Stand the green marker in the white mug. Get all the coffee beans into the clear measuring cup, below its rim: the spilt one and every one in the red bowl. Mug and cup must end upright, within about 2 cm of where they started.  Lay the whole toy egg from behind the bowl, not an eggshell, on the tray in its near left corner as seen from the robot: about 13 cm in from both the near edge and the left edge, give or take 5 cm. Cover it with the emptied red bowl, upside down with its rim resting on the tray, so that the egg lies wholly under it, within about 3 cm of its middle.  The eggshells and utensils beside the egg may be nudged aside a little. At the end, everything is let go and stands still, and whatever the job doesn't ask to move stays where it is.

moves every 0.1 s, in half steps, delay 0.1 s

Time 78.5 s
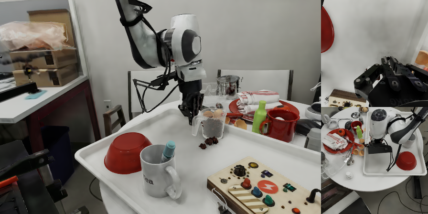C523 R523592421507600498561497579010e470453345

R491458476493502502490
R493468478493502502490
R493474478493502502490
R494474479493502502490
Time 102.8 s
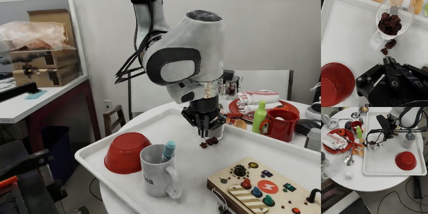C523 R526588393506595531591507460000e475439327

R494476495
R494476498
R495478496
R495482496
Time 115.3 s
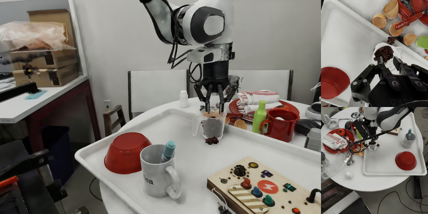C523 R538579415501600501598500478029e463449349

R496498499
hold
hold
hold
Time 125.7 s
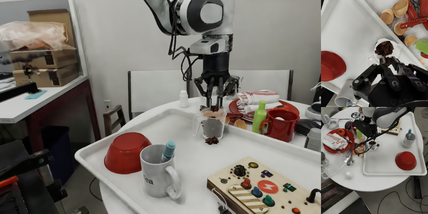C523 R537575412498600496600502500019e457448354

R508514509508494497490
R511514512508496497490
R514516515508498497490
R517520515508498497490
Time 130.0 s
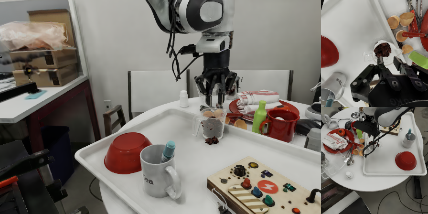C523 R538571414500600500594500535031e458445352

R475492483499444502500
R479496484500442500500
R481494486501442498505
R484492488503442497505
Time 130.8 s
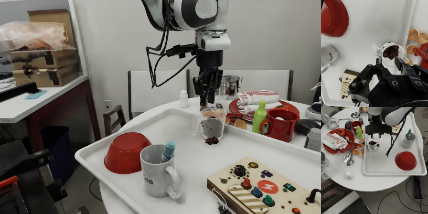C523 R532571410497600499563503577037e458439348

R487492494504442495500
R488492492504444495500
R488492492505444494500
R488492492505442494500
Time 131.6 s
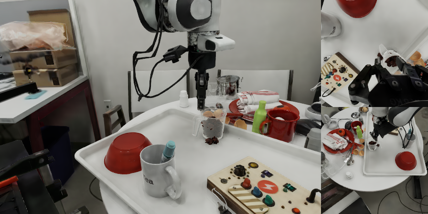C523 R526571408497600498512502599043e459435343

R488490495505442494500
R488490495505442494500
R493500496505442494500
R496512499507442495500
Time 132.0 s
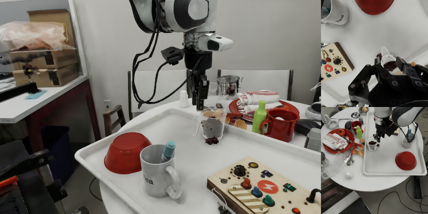C523 R523571406497600498481502598044e460433341

R502522501507444495500
R506530505507446495500
R511546509505462494500
R512562513505474494500
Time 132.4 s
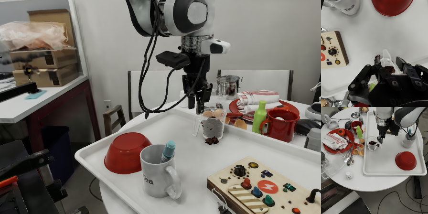C523 R522574405497600498459501591044e462434340

R512560516505486494500
R514554518507490495500
R518538521507494495500
R521526524508496494500
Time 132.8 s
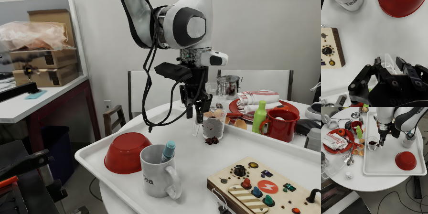C523 R521581403497600497453501588044e464437341

R523514525507496492500
R521510524507496492500
R520506523505496494460
R520506523505498494460
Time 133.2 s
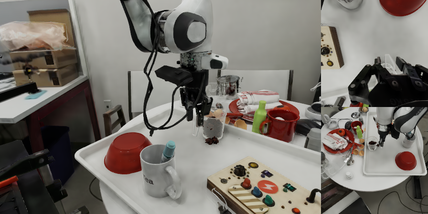C523 R521583403497600497452501588042e465439341

R518508521505498494460
R518508521505498494468
R515508519507498495475
R512508513505502497475
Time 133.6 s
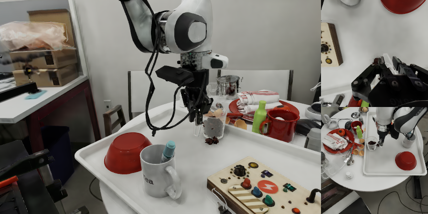C523 R522583405499600498450501587025e465439341

R508506507503502500475
R506506505
R506506505
R505506507
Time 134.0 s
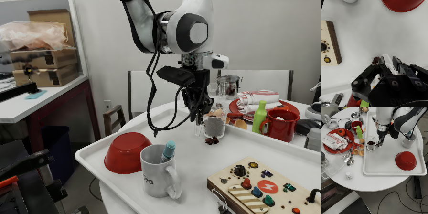C523 R523583405499600499450500587025e466440340

R505506507
R505504510501506498490
R504504511501510498490
R500504516500518497490
R498504520500524497490
R495504527500534497490
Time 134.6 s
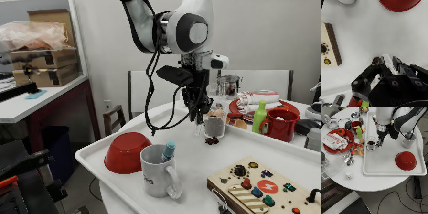C523 R522583406499600500455500590025e466440341

R492504530500540497490
R492504533500546497490
R494502534500550497490
R495502536500552500490
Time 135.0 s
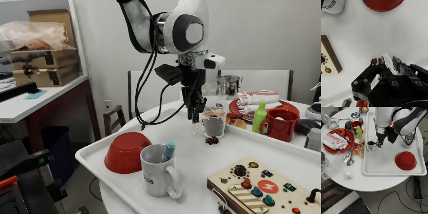C523 R520583410499600500471500596025e465440343

R495502536500552500490
R500502527500540500490
R501502523497536500490
R503500521497534500490
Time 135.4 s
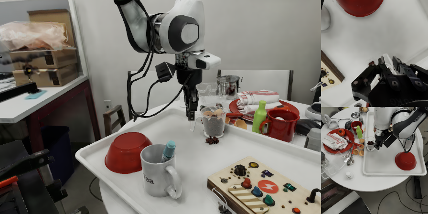C523 R519584414500600501493499600025e462442346

R504500520497532500490
R503500518497532500490
R503500518497532500490
R502502515497528503490
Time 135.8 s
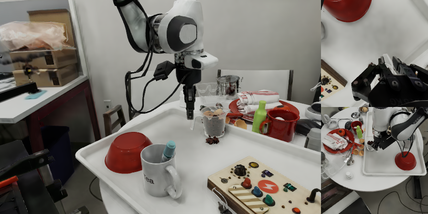C523 R519584418501600501510499599025e461443348

R502502513497524503490
R502502507497516503490
R502502504496512502490
R500502503496508502490
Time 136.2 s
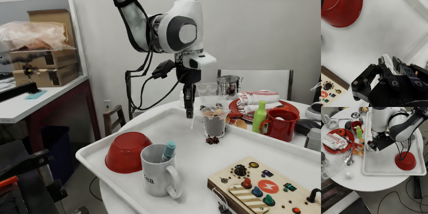C523 R519584419501600501518498598025e460444349

R500502500496506502490
R500502500497504503517
R498500499497504503517
R498502499497502503517
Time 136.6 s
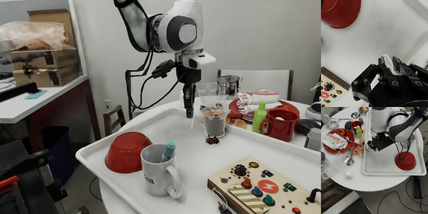C523 R520584420501600501521499598028e460445350

R495500496497500503511
R493494496
R493490496
R494490498
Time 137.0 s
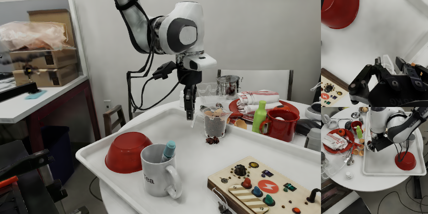C523 R520585420500600500522500598042e459446351

R495490496
R497492495
R497492495
R497492495
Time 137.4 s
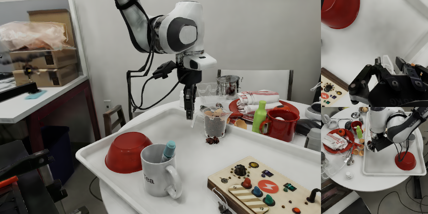C523 R520585420500600500521500598042e459446351

R497494495
R497496495
R495498493
R495500493
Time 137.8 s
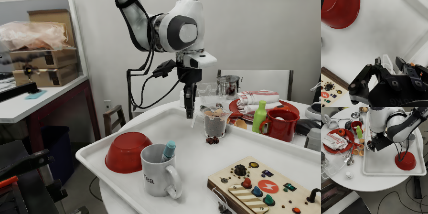C523 R520584420500600500521500598042e459445351

R497500497
hold
hold
hold
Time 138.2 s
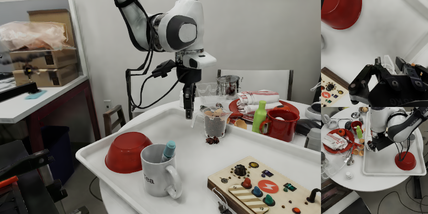C523 R519584419499600500521501598042e459444351

hold
R502476501501502498500
R500452503503506500500
R504434495504518501500
R506424484506530505500
R511444470508542507500
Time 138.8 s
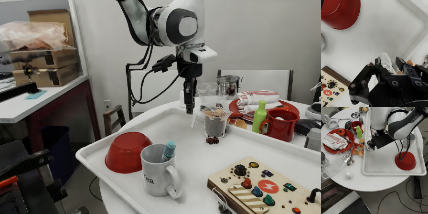C523 R520578420499600502524498597042e458441349

R513466461508550509500
R514488457508554509500
R516500458509554508500
R516504464510556506505
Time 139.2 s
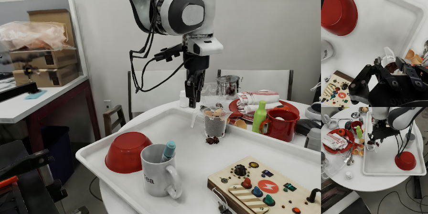C523 R523572414496600507545496589042e459436345

R518502468512556505505
R518500470513556506505
R519498472513558506500
R519496472513558506500
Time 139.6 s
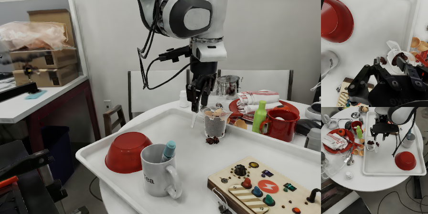C523 R526573408494599513566494575048e461434341

R522496472513558506500
R521496473513558506500
R521498473513556506500
R522498472513556506505
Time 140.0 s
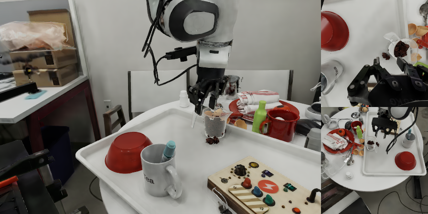C523 R529573402494598521584493554048e463432338

R522498472513558506505
R520504477513558506500
R517512483510558506500
R512526495510558506500
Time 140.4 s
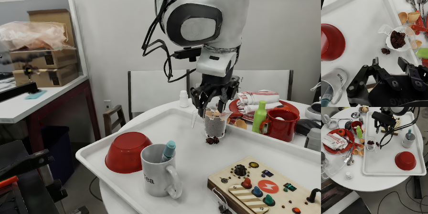C523 R533573397497596528595494530053e465432334

R509538505510556506500
R506536511509542505500
R509542514507536504500
R512542513507534504500
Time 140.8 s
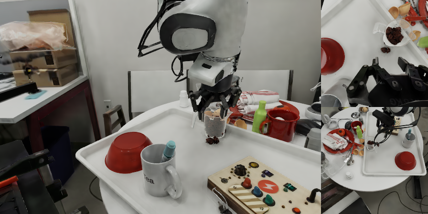C523 R532576396500595533600497508053e466433333

R514540515506532502500
R515536516506528502500
R517534517504526501500
R518532519506526502500
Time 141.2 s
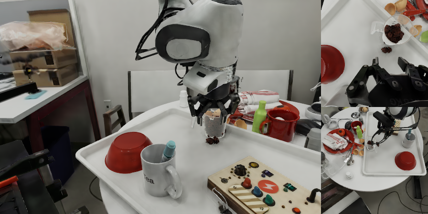C523 R532580396502594535600499497053e468435333

R520532520507526501500
R521530518506524500500
R521528518504520501500
R522524517503516500500
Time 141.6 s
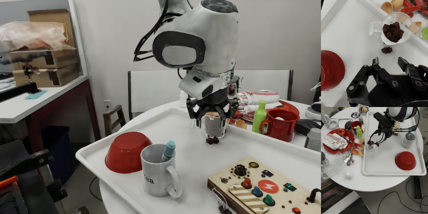C523 R532583396504593536599500489053e470437333

R521520518503512500500
R520516517503512500500
R520514517503510500500
R520514517504510498500
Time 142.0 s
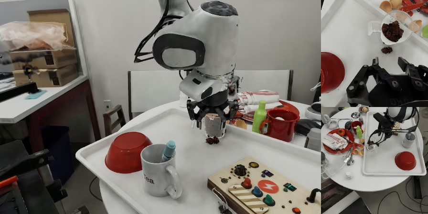C523 R532584396505593536599500486053e470438333

R518514516504510498500
R515514513501508498500
R512512508
R508508507
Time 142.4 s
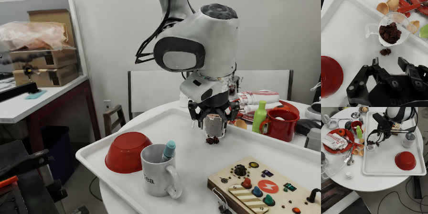C523 R533585398506593537598500483053e471439333

R503502503
hold
R497496500
R496496499
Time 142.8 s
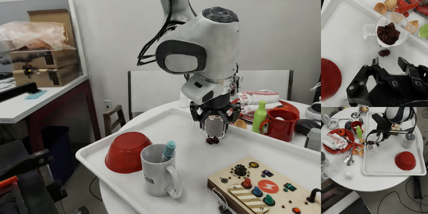C523 R535586399507593537598500481053e472441334

R497496497
R498496496
R500496494
R500496494
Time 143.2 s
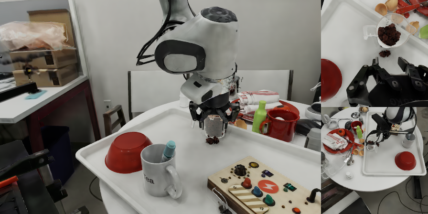C523 R534586399507593537598500482053e472441334

R500496494
R500496494
R498496496
R497496497
R496496499
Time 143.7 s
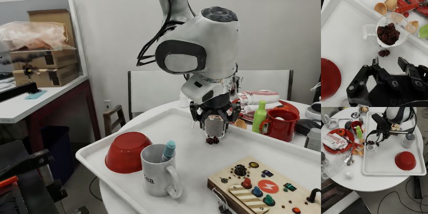C523 R535586399507593537598499482053e472441334

R494498498
R494498498
R495500496
R497500497
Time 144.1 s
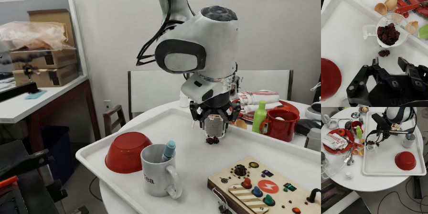C523 R534585399507593536598499482053e472441334

hold
hold
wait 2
R500510506499494502500
R502520507493488502500
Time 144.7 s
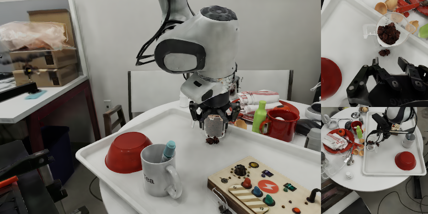C523 R534585398507593536598499483053e471441335

R504538514490484502500
R509552524489482504500
R512562532493486502500
R515570534496492502500
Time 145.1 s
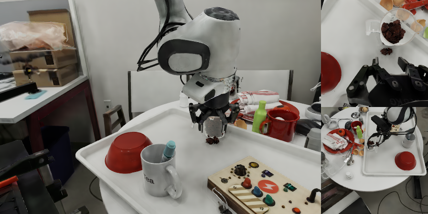C523 R533589399503595531600500491053e470443337

R516570530
R517566529
R517554526
R517544526
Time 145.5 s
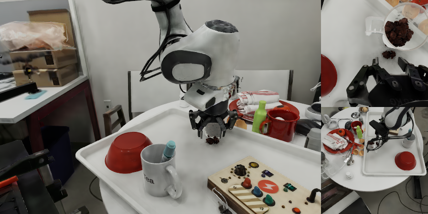C523 R533595401502595530600501492053e471448340

R516536524
R514532523
R513526519
R511524518
